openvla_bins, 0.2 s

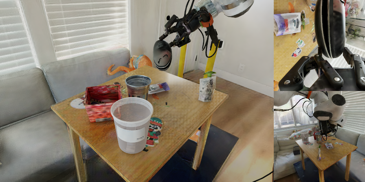R 118 -203 740, -78 58 24, -58 -51 -63, 52. Camera 435, 0 -85 -52

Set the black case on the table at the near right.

141 131 137 123 131 132 36
